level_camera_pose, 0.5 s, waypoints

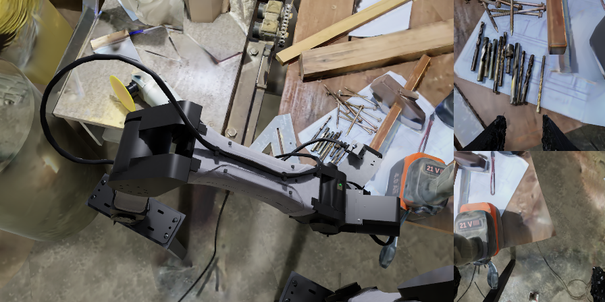R 480 499 139, 19 90 40, 89 2 -46, 94. L 222 693 225, 36 73 58, 82 5 -57, 29. Camera 801, 0 93 37, 100 0 0
R620625285519590540589502454094 L555673306536573558582505443029

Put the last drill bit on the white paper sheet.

L554669306537574556583502444030
